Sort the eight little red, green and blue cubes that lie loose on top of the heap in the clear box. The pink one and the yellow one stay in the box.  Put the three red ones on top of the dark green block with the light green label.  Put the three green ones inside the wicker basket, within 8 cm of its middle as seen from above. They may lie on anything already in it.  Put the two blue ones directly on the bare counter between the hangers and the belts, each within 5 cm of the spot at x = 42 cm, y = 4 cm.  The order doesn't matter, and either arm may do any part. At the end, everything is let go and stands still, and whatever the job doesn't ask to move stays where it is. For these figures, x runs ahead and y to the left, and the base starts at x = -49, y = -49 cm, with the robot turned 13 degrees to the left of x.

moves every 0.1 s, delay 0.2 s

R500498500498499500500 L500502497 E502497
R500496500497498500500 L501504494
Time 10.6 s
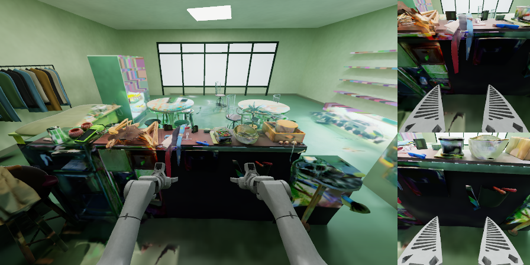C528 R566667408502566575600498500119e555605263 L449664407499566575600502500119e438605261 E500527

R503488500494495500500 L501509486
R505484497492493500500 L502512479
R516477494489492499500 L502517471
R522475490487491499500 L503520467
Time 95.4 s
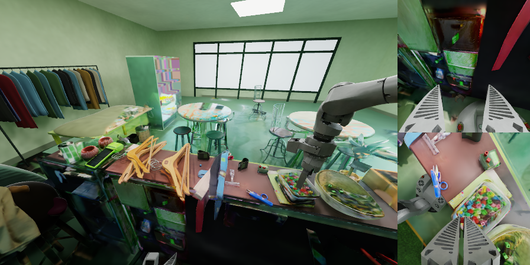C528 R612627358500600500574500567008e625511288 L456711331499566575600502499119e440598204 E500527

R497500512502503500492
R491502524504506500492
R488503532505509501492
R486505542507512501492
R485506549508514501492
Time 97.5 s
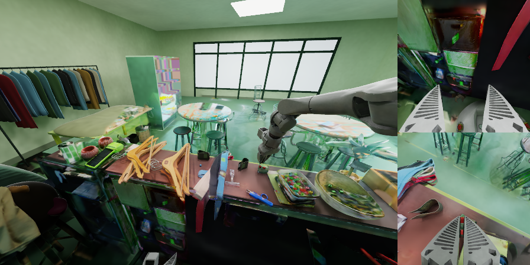C528 R594639415506594534598487518008e604532313 L456711331499566575600502499119e440598204 E500527

R500503500
R499503500
R499503500
R499503500
R500502500
hold
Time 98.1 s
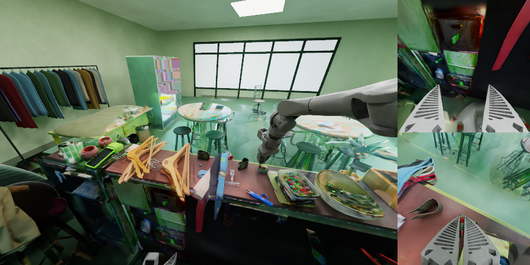C528 R594640415506594534598487518008e604532314 L456711331499566575600502499119e440598204 E500527

hold
R500502500
R500502499
R501502499
R502502499
R502502499500501500514
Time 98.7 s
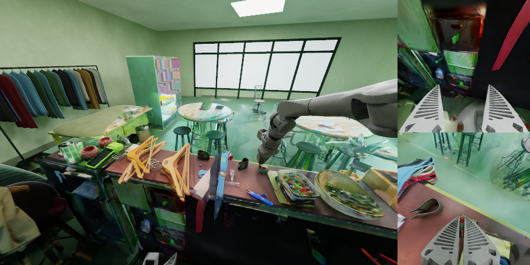C528 R594641414506594534598488518008e604532313 L456711331499566575600502499119e440598204 E500527

R502502499499500499510
R500501500499500500508
hold
hold
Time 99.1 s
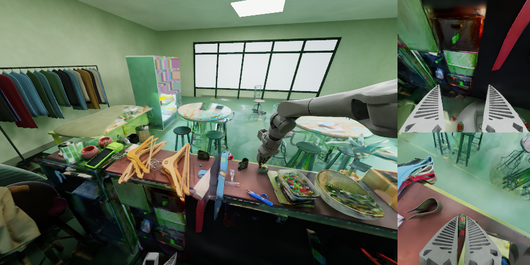C528 R594641415506594533598487518017e604533313 L456711331499566575600502499119e440598204 E500527

R501501499
R501494499
R500487500
R502475495499497500500
R504466490498494499500
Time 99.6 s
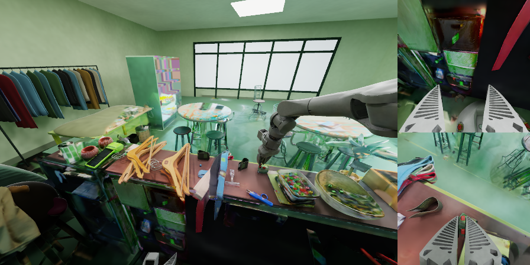C528 R594639414506594532597487518017e605531313 L456711331499566575600502499119e440598204 E500527

R510468477496487499509
R513474466493481498509
R517484454490475498506
R517490449489472498500
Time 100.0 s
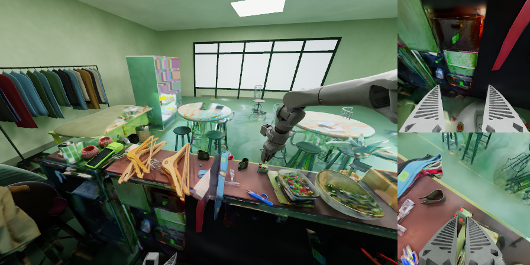C528 R598630403503596526592487537024e610523309 L456711331499566575600502499119e440598204 E500527

R516493446489471499500e526486471
R514492448490470499500e524488470
R514495451491474499500
R510493460492477500500
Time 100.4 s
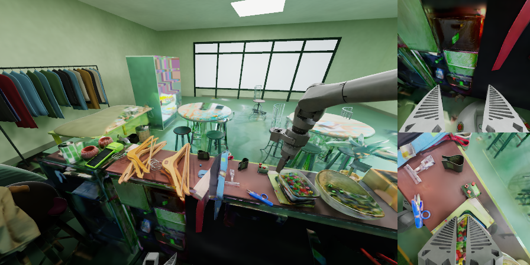C528 R607629380501600509568493573025e618516299 L456711331499566575600502499119e440598204 E500527

R505492476495484500500
R502494486497489500500
R501496495499495501500
R499497501
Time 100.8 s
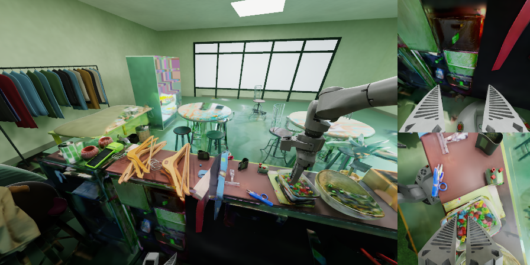C528 R611628367501600500548500588025e623513292 L456711331499566575600502499119e440598204 E500527

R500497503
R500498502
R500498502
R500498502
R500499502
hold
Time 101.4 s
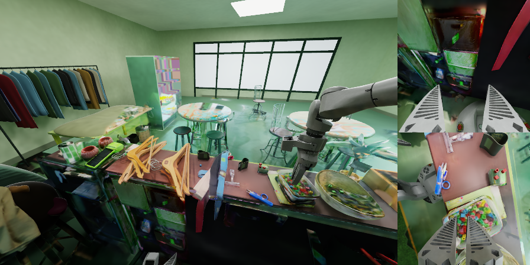C528 R611628366500600500547500588025e624513291 L456711331499566575600502499119e440598204 E500527

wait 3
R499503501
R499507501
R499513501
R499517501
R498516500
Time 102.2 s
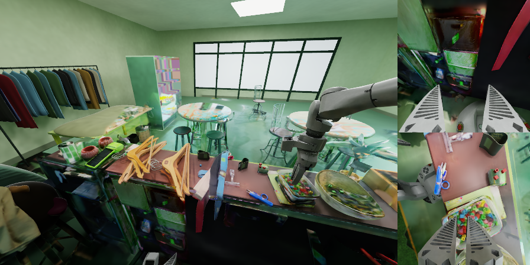C528 R612630367500600500547500588025e623513292 L456711331499566575600502499119e440598204 E500527

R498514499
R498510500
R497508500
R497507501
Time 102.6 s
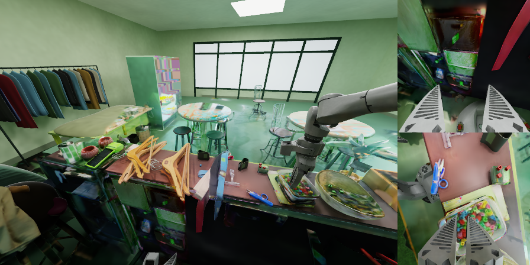C528 R612634367500600500547500588025e623516293 L456711331499566575600502499119e440598204 E500527

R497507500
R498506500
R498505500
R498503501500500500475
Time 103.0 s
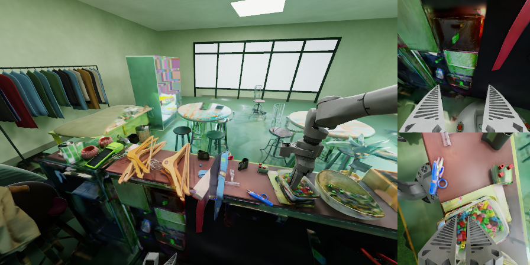C528 R612636367500600500547500588025e623516293 L456711331499566575600502499119e440598204 E500527

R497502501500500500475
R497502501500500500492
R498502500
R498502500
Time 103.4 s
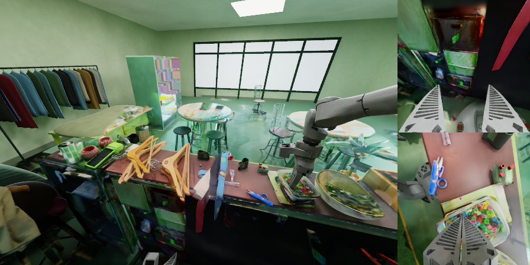C528 R612637367501600500547500588000e623517293 L456711331499566575600502499119e440598204 E500527

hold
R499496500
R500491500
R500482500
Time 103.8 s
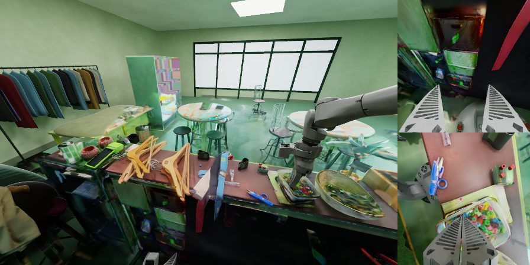C528 R611637367501600500547500588000e623516293 L456711331499566575600502499119e440598204 E500527

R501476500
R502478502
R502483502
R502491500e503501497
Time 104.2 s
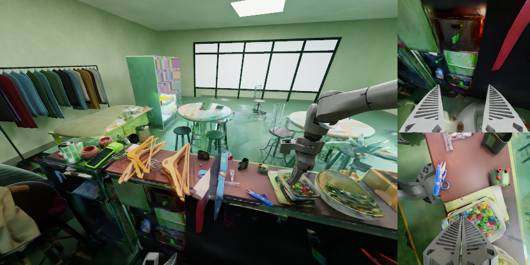C528 R610630367500600500547500588000e623514292 L456711331499566575600502499119e440598204 E500527

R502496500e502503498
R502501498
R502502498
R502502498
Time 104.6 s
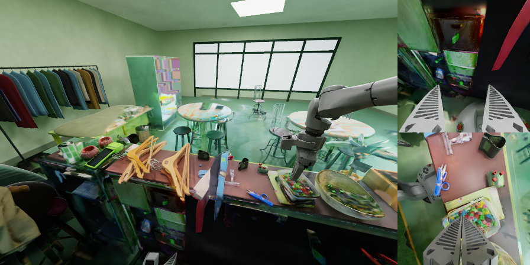C528 R611627368500600500547500588000e624513291 L456711331499566575600502499119e440598204 E500527

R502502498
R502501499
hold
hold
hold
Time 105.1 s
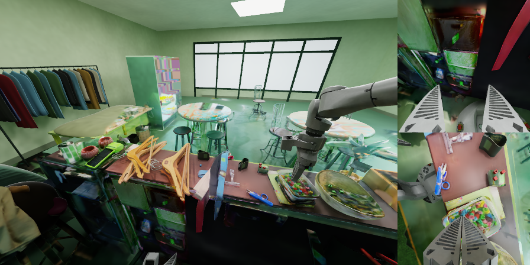C528 R611627367500600500547500588000e624513291 L456711331499566575600502499119e440598204 E500527

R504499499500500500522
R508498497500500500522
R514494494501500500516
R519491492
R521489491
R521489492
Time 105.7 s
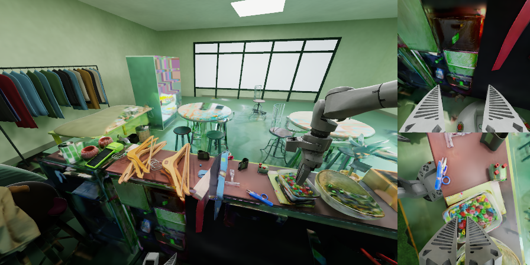C528 R617627363501600499547500588020e626513287 L456711331499566575600502499119e440598204 E500527

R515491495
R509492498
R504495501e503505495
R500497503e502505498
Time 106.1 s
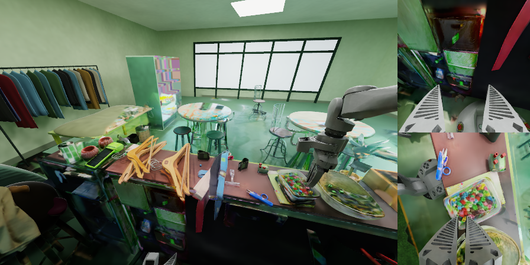C528 R624624359501600499547500588020e629514281 L456711331499566575600502499119e440598204 E500527

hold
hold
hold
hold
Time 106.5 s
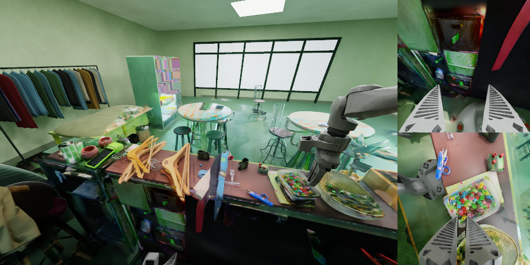C528 R625624360501600500547500588020e629515280 L456711331499566575600502499119e440598204 E500527

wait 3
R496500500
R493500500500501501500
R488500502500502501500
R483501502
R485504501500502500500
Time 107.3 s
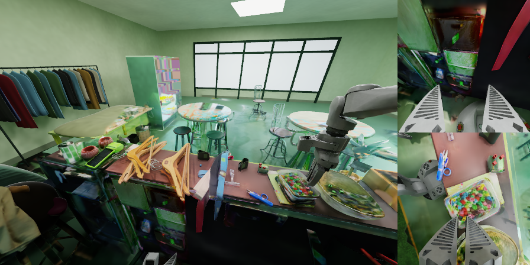C528 R622623360500600500548500588020e629514281 L456711331499566575600502499119e440598204 E500527

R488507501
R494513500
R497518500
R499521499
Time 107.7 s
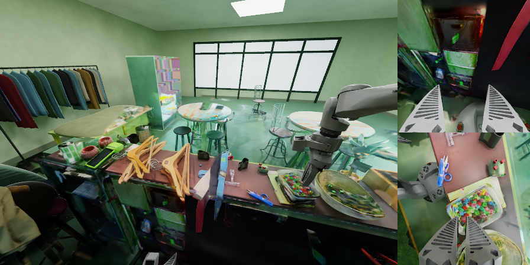C528 R618625360500600500550500587020e628515283 L456711331499566575600502499119e440598204 E500527

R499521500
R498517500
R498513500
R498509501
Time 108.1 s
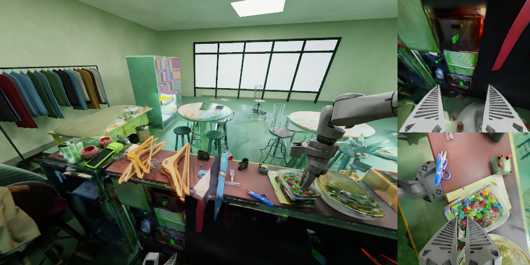C528 R618633360500600500550500587020e628518284 L456711331499566575600502499119e440598204 E500527

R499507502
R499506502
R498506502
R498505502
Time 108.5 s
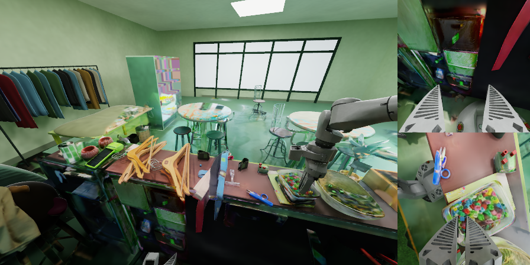C528 R618636360500600500550500587020e628519284 L456711331499566575600502499119e440598204 E500527

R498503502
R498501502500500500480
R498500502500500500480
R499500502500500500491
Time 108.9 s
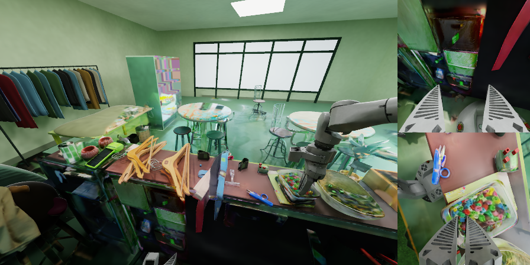C528 R618637360500600500549500587009e628520285 L456711331499566575600502499119e440598204 E500527

R499501502500501501491
R499501501500500501491
R499496501
R500490500
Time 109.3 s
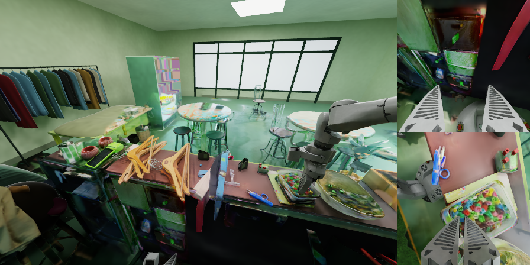C528 R617637360500600500550500587010e628519285 L456711331499566575600502499119e440598204 E500527

R501482501
R502476501
R502479501
R501483502
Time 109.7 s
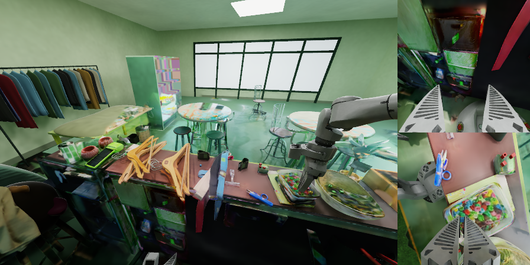C528 R617632360499600499549501587010e628517284 L456711331499566575600502499119e440598204 E500527

R502491501
R502496500e501503498
R502499499
R501501498
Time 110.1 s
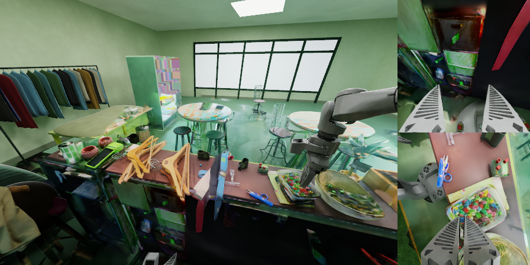C528 R617627361500600500549500587010e628516283 L456711331499566575600502499119e440598204 E500527

R501502499
hold
hold
hold
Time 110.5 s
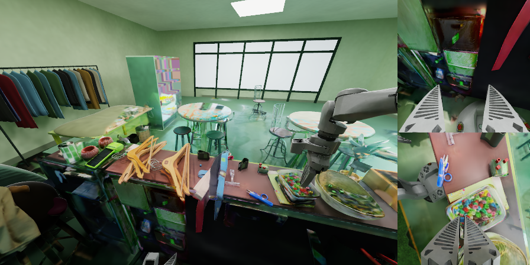C528 R617628360500600500549501587010e628516283 L456711331499566575600502499119e440598204 E500527

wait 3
R495500503
R489500506502500500491
R475501513503499500491
R463501518504498501491
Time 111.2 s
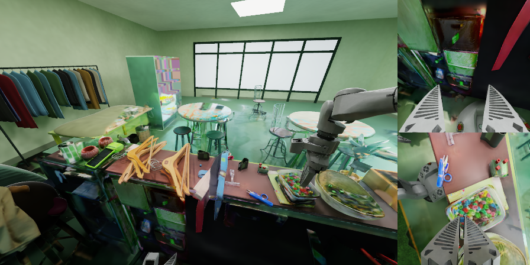C528 R616627362500600501549499587010e627516285 L456711331499566575600502499119e440598204 E500527

R453503522505497501491
R447504525505497501491
R441505527505496501491
R439506528505496501491e481512531
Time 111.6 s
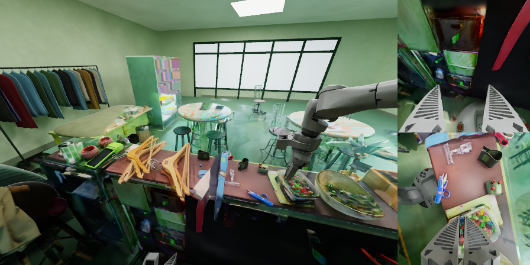C528 R598626372498600509547493588010e624517292 L456711331499566575600502499119e440598204 E500527

R437506528506496501491e478515531
R438511525505496502491
R437509527505496501491
R437506530506496501491
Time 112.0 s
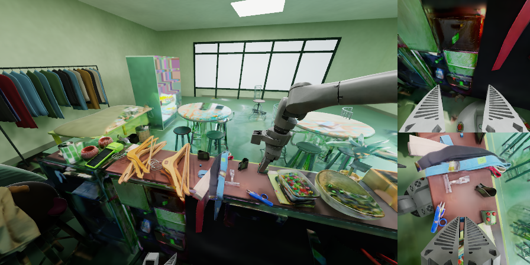C528 R572626386495598519542485590010e615520304 L456711331499566575600502499119e440598204 E500527

R436506530506496501491
R437506530506496501491
R436506530506496501491e460522525
R435507530506496502491e457524523
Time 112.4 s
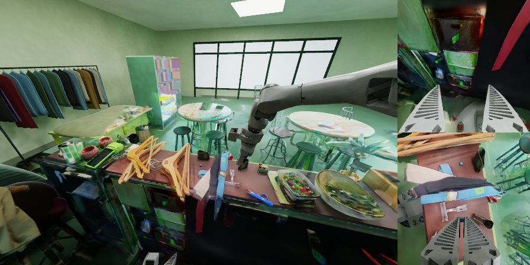C528 R547626400492595529537476590010e601524315 L456711331499566575600502499119e440598204 E500527

R441515528506496501491
R441516529506496501491
R447519525506496501491
R453522521505497501491
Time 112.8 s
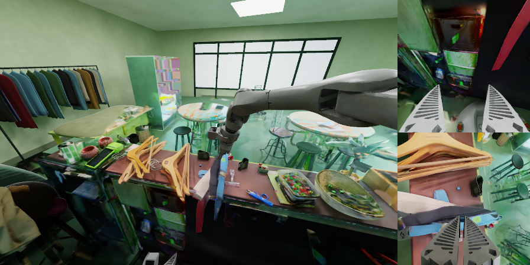C528 R523629413488592537534469589010e585532322 L456711331499566575600502499119e440598204 E500527

R467526514503498501491
R477527510
R490527504
R496528500e493522497
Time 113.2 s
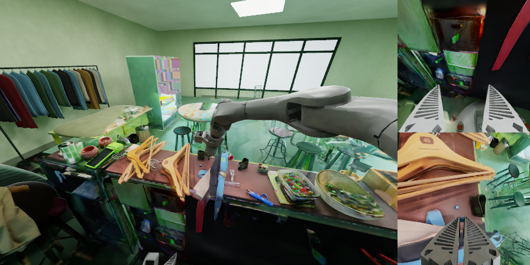C528 R510637420486590541532465588010e573540324 L456711331499566575600502499119e440598204 E500527

R500524500e497520496
R499523497
R498516498
R498510499
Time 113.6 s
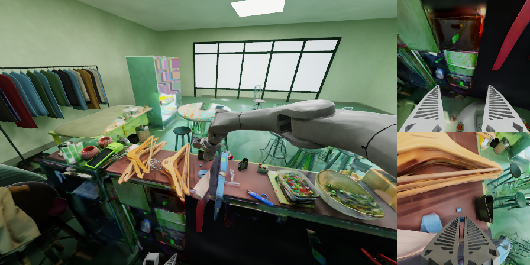C528 R509646420486590541532465588010e569547324 L456711331499566575600502499119e440598204 E500527

R500505500501499500514
R500502501501499500512
R501501502501500500511
R501501502
